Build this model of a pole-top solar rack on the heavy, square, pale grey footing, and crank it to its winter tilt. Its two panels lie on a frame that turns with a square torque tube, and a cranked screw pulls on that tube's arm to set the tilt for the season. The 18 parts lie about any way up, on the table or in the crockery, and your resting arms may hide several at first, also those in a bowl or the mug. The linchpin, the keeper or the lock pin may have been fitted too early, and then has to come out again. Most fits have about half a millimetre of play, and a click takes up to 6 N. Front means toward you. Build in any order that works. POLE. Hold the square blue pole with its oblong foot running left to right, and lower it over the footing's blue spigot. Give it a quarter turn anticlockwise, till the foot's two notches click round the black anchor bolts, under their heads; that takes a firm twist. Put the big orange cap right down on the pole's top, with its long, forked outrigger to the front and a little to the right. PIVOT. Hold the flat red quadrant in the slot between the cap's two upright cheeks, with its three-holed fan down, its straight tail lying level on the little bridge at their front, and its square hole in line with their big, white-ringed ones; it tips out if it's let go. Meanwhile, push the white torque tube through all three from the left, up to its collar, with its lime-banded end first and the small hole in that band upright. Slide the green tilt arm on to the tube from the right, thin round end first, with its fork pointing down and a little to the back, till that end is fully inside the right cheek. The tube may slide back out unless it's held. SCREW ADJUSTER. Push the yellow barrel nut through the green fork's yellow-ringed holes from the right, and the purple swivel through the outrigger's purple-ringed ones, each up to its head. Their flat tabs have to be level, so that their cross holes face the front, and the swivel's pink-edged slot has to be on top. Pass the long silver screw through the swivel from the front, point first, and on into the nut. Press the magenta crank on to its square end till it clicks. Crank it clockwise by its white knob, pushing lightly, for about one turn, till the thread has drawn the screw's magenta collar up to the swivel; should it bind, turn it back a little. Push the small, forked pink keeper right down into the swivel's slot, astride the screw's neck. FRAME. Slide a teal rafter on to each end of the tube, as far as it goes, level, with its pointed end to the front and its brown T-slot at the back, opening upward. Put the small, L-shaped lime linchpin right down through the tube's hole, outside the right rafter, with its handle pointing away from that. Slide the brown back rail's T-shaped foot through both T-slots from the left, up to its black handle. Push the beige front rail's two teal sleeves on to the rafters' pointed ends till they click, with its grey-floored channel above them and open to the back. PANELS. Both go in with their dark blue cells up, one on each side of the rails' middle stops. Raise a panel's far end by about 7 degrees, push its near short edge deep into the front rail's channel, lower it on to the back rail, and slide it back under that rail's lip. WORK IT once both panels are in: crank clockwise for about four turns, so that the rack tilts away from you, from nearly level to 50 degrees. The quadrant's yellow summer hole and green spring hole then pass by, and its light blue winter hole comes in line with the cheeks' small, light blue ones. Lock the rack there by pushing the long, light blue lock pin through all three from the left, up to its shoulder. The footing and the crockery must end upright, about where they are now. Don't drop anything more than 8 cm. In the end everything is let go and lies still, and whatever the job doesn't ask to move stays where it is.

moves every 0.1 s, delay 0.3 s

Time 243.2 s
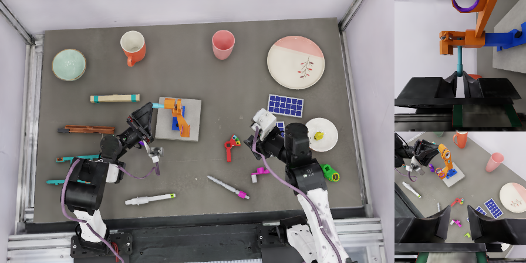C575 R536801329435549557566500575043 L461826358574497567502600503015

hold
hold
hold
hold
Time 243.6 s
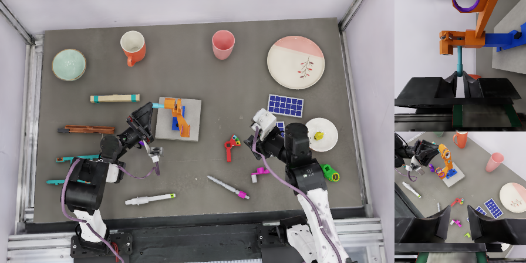C575 R536801329435549557566500575043 L461826358574497567502600502015

L496500500
L491500500
L488500500
L487500500
L484500500
L483500500
L483500500
L483500499
L483500499
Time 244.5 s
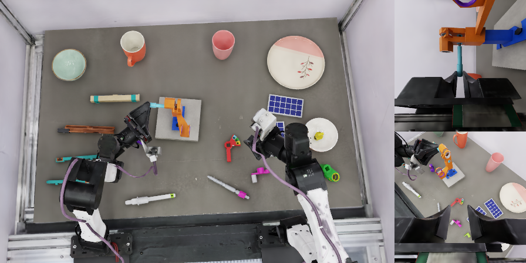C575 R536801329434549557566500575043 L459826358574497567502600502015

L483500499
L484500499
L485500499
L487499498
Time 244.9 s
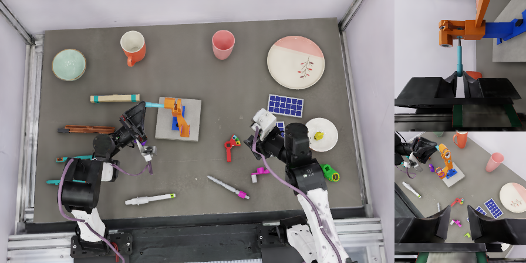C575 R536801329434549557566500575043 L455826358575497567502600503014

L489498498
L489497498
L488497498
L490497498
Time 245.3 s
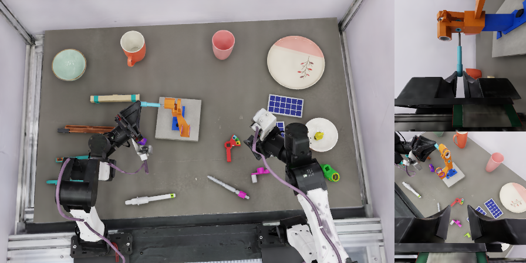C575 R536801329434549557566500575043 L452826359574497568502600502014

L494497498
L497497498
L498496498
L497495498
